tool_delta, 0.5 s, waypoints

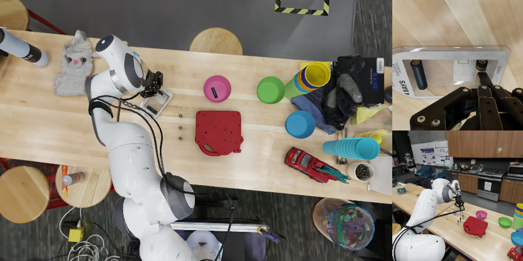R -183 929 226, 32 92 -22, 62 -2 79, 0. Camera 963, -3 100 6, 100 3 0

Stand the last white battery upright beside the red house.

R495503499496500500499
